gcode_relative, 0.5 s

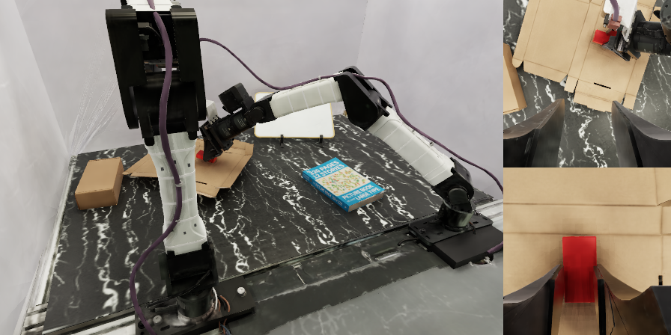R 480 163 65, 52 65 -56, 78 -62 -1, 29. L 386 251 328, 68 -27 -68, -36 -93 1, 42. Camera -352 336 506, 80 -31 -51, -36 -93 0

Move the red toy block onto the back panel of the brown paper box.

T1 G91 G1 X-0.5 Y-0.3 Z-2.9 A0.0 B0.0 C0.0 S17.4
T2 G91 G1 X0.0 Y0.0 Z0.0 A0.0 B0.0 C0.0 S42.2
